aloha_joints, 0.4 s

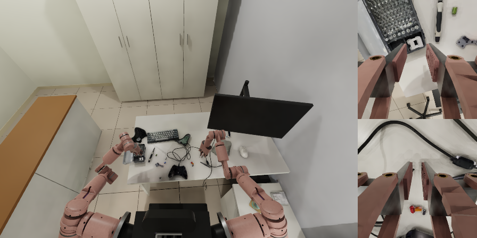R joints -39 93 101 -54 3 101 62, 513 -212 35, 3 8 -100, -80 -60 -7, 13. L joints -135 -82 120 -99 -36 119 -43, 474 297 135, 12 -3 -99, -25 -97 0, 28. Camera -53 -36 1205, 64 2 -77, 1 -100 -1
[-2.358, -1.433, 2.096, -1.728, -0.628, 2.078, -0.751, 0.34, -0.684, 1.614, 1.771, -0.951, 0.052, 1.763, 1.077, 0.15]

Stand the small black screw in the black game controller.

[-2.358, -1.433, 2.096, -1.728, -0.628, 2.078, -0.751, 0.35, -0.596, 1.677, 1.852, -0.772, -0.129, 1.693, 1.555, 0.16]
